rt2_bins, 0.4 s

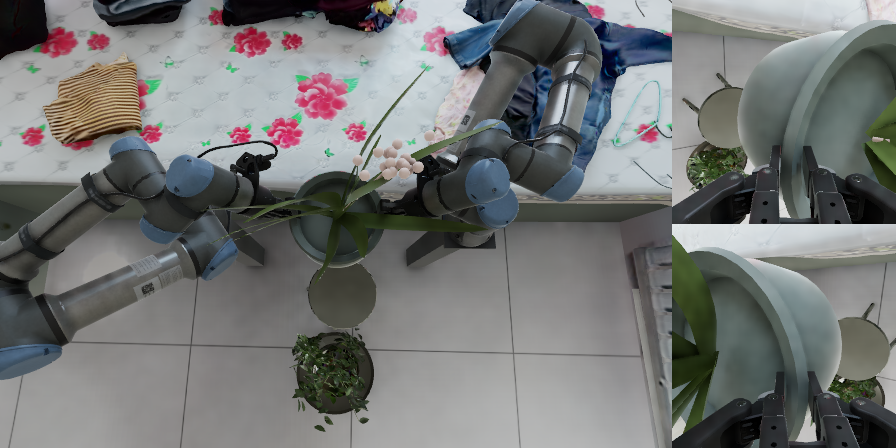R -45 -109 265, 1 53 -85, 1 -85 -53, 20. L -43 110 265, 0 -53 -85, 0 -85 53, 20. Camera -276 8 1126, 24 -1 -97, 0 -100 1

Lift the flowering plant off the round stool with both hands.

0 147 128 129 128 128 128 255 147 128 129 128 128 128 254
